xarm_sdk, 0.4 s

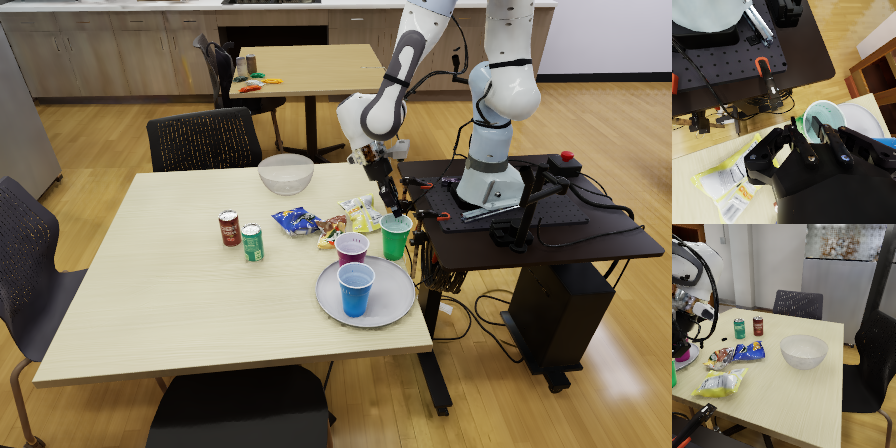R 289 109 126, -41 32 -85, 29 93 22, 33. Camera 578 1133 859, -9 -80 -60, -99 11 0
arm.set_servo_cartesian([288.6, 108.8, 126.0, 165.8, -28.3, 169.6])
arm.set_gripper_position(323)

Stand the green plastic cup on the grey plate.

arm.set_servo_cartesian([283.8, 115.3, 109.3, 166.1, -28.3, 169.8])
arm.set_gripper_position(318)
